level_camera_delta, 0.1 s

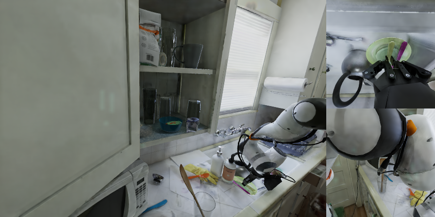R 588 707 736, -17 93 31, -88 0 -48, 15. Camera 825, 1 27 96, 100 -5 0

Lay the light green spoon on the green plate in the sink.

R500498498499500500511
